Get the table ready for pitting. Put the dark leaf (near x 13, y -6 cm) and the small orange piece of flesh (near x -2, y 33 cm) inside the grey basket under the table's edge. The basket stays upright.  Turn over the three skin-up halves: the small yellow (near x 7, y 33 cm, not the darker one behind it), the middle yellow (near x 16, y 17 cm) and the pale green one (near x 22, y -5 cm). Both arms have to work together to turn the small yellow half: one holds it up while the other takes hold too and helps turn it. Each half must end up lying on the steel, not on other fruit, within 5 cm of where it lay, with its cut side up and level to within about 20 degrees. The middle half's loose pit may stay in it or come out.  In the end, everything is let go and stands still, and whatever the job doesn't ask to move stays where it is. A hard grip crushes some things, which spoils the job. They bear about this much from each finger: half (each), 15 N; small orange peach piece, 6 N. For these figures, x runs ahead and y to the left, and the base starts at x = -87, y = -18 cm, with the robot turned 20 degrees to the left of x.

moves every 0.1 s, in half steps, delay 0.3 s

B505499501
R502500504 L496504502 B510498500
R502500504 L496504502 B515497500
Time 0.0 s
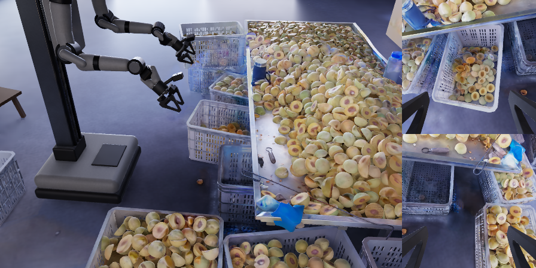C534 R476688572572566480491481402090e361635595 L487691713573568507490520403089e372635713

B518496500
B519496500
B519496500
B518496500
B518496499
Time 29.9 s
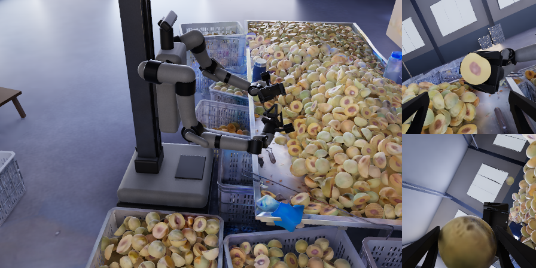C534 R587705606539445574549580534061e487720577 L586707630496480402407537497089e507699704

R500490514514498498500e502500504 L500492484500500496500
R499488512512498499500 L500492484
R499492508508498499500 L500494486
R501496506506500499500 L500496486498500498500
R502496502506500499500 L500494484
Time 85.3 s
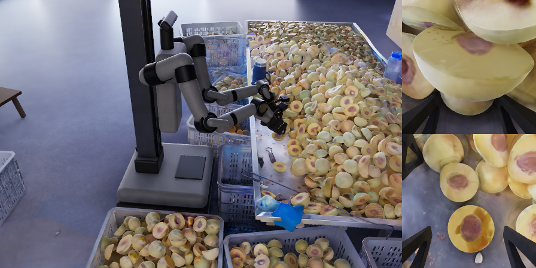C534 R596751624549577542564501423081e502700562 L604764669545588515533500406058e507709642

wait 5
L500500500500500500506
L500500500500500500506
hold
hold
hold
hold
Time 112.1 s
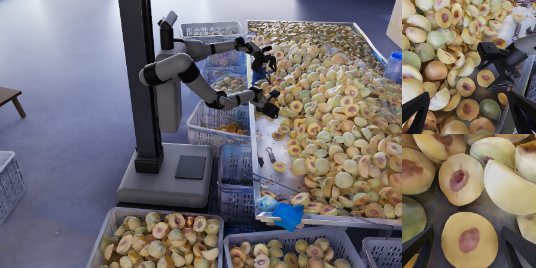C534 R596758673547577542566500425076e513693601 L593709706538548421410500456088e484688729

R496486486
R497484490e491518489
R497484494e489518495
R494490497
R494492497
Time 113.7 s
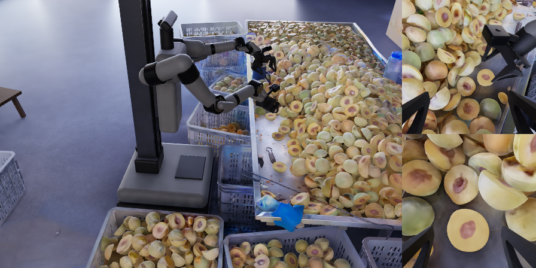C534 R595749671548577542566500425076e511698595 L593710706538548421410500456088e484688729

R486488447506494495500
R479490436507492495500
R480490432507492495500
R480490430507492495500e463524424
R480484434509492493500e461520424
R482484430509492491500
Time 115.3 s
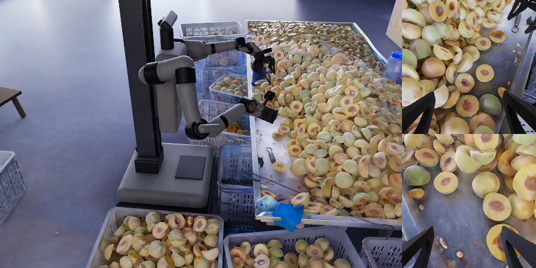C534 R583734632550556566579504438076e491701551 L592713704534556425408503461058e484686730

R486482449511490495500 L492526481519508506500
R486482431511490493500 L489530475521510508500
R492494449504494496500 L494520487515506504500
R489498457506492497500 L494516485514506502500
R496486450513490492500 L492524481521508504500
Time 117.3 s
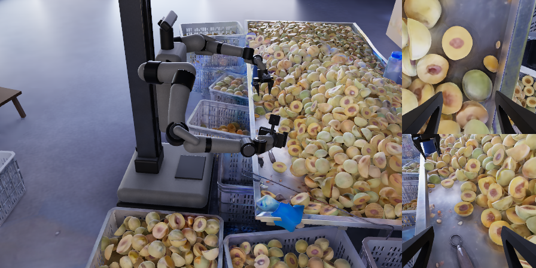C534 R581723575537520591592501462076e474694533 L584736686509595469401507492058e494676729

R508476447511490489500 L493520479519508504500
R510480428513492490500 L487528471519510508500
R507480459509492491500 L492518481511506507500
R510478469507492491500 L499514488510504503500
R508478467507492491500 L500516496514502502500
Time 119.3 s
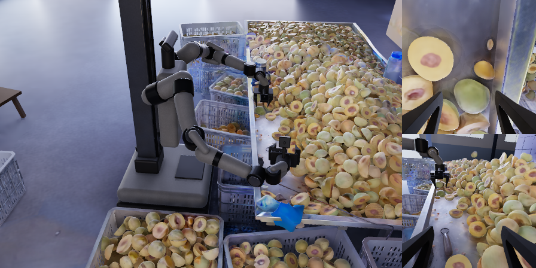C534 R584715542527497596596493473076e489700532 L582748678501600500401501510058e505685724

Re503482506 L502502504
R502490496 L494504501
R502490498
R497508506
R499510506e499492508
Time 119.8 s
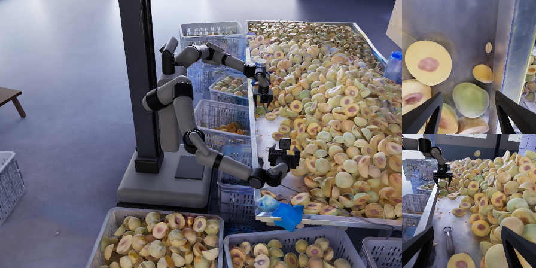C534 R584714542526496596596492473076e489702531 L582749678500600499400500510058e505686724

R500506502e501492508
L498504500
R502494498
hold
R498504502
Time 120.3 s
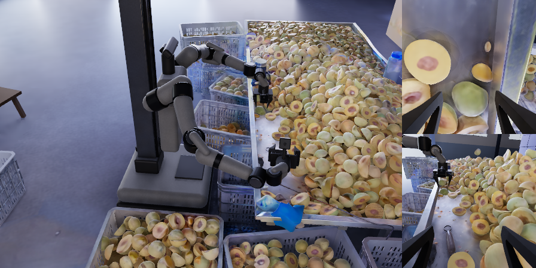C534 R584716543525498597597493475076e490701531 L581749678500600500400500510058e505685724

R498506502
R500506502
R500508500e499496506
R498508500e499496506
hold
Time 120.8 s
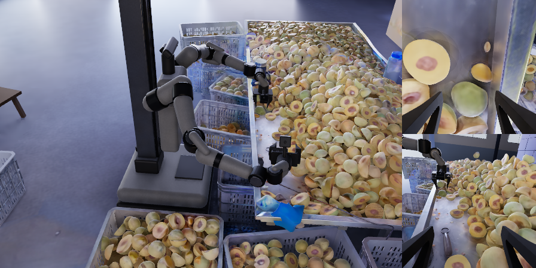C534 R584714542525497597596491474076e490701531 L581749678500600500400500510058e505685723

R502498498
hold
hold
hold
hold
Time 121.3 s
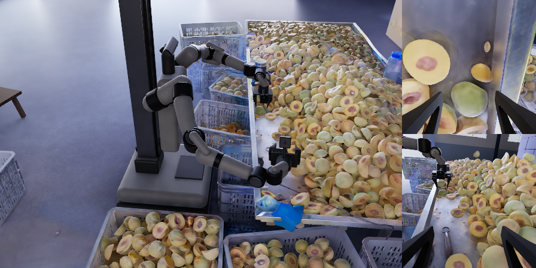C534 R584714542526497597596491474076e490701531 L581749678500600500400500510058e505685723

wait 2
L498506500500500500460
L498510500500500500460
L495520505500498500465
L491528507500498500485
L487536510e494496503
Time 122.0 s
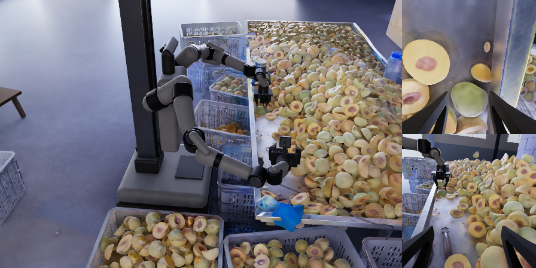C534 R584714542526497597596491474076e490701531 L581749678500600500400500510024e505685724

L487536510500498500500e494494503
L497516508
L503508508
L496516504
L498514502
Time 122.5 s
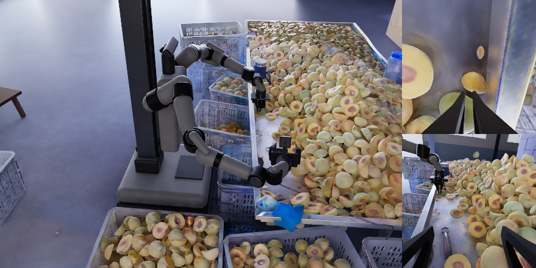C534 R584714542526497597596491474076e490701531 L579756679499600500400499508008e504685724

L494516503
L496516500
L496516500
L496516500
L496516500
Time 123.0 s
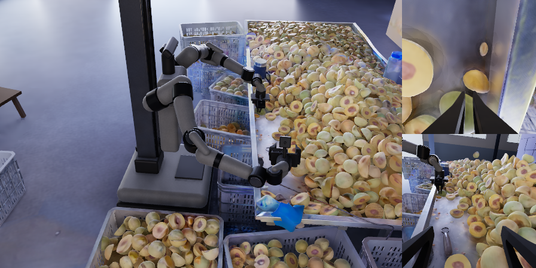C534 R584714542526497597596491474076e490701531 L579758680500600500400500508008e504686724

L498512500
L498510502
L500508502
L500508502
L498506500
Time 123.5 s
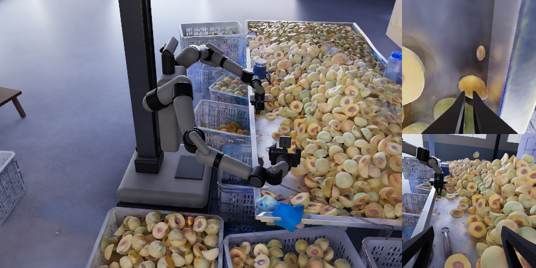C534 R584714542526497597596491474076e490701531 L578761680500600499400500508008e504687724

L500504500
L500504502
L500504502
hold
hold
hold
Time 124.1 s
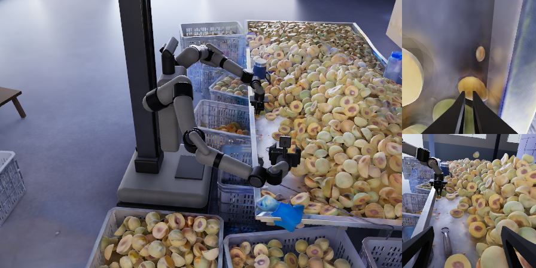C534 R584714542526497597596491474076e490701531 L577762680500600499400500507008e504687724

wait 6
L501500494
L505500489
L508502481
L507504475
L507502475
L508500479
L507500477
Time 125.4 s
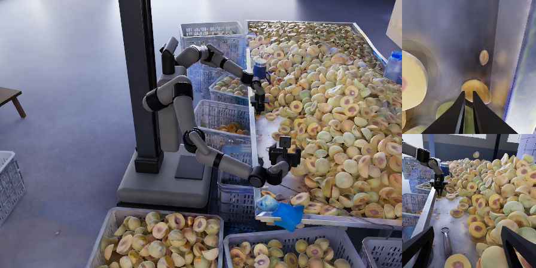C534 R584714542526497597596491474076e490701531 L579762678501600500400501508008e505688723

L505500475
L505500475
L505500475
L505500475
L503500475e518496482
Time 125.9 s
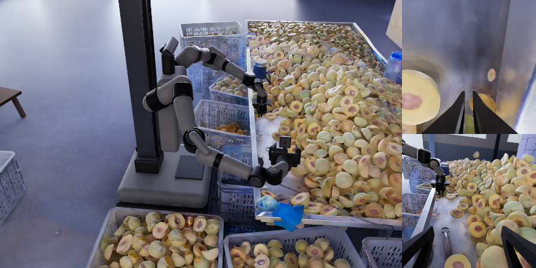C534 R584714542526497597596491474076e490701531 L581762673501600499400501508008e508690721

L505500475e518494482
L509496475
L509496471
L505502471
L503502473
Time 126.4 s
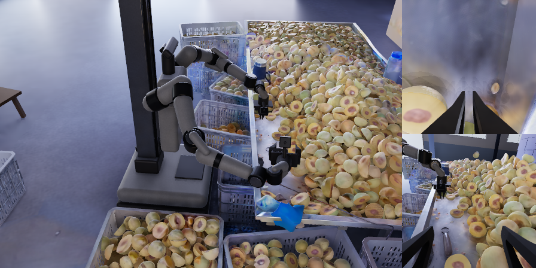C534 R584714542526497597596491474076e490701531 L582761668501600500400501508008e511691717

L505500475
L505500475
L503502475e516494480
L501502474e516492480
L507496473
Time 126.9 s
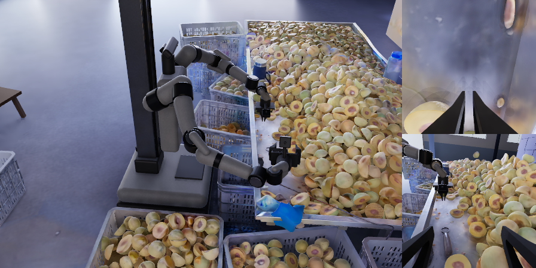C534 R584714542526497597596491474076e490701531 L584762662501600500400501508008e514692714

L507494473
L501504478
L499492488
L497478494
L498458500500498502540
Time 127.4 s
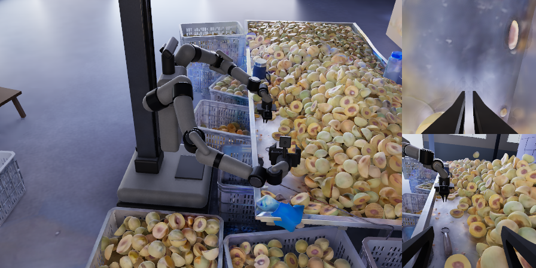C534 R584714542526497597596491474076e490701531 L585762657501600500400501508008e517690711

L496446500500498502540e500456500
L496450502498498502537e498454502
L500456504500498500518
L500476504500498500507
L494494501
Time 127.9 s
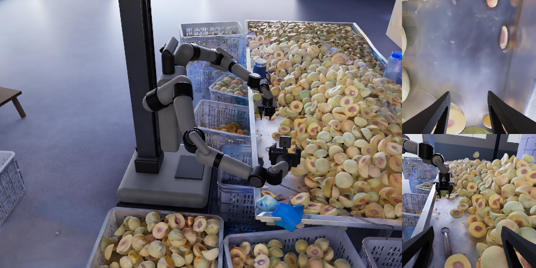C534 R584714542526497597596491474076e490701531 L584752656500600500400500508052e517686710

L492502499
L492504499
L500500500500500500500
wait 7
L497504510500500500460
L494506521500500500460
L489510542500500502465
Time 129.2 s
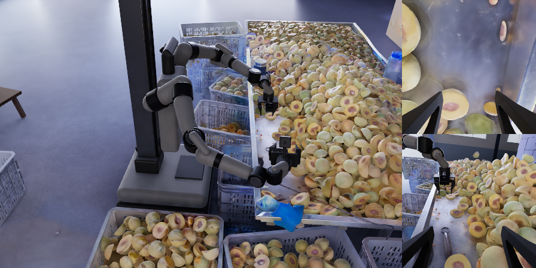C534 R584714542526497597596491474076e490701531 L585749657502600500400502508058e516682711

L486514554498500502485
L486516566
L488514568
L493508541
L494514533498500500500
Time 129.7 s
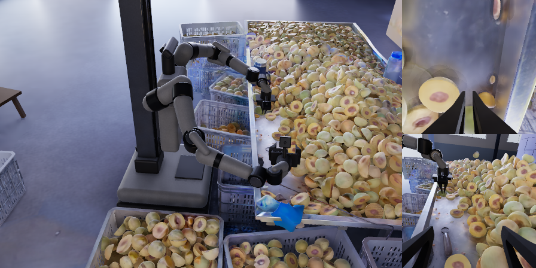C534 R584714542526497597596491474076e490701531 L582751668500600501400500507008e512681716

L493516527
L493514523
L494516521
L495518511
L495518509
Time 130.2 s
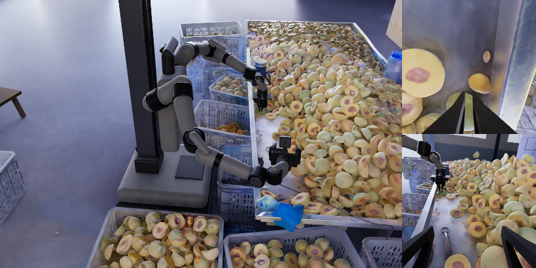C534 R584714542526497597596491474076e490701531 L579755678500600501400500506008e506680721

L495518505
L496516500
L496514498
L496516496
L495518495
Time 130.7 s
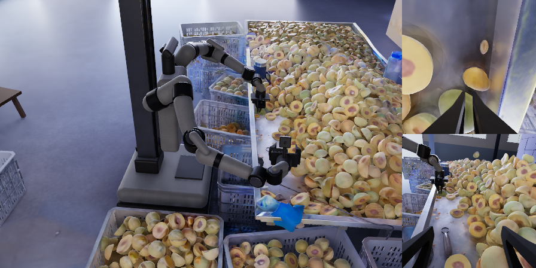C534 R584714542526497597596491474076e490701531 L579758681501600500400501506008e504680723

L495514495
L498510496
L500508496
L500506496
L500504496
